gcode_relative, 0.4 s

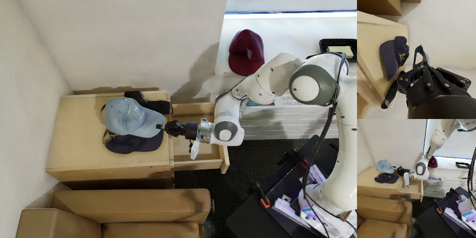R 629 285 139, 74 67 -2, 0 3 100, 2. Camera 189 547 1196, 35 -29 -89, -64 -77 0

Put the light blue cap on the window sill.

G91 G1 X0.4 Y0.0 Z-0.5 A0.0 B0.0 C0.0 S0.0
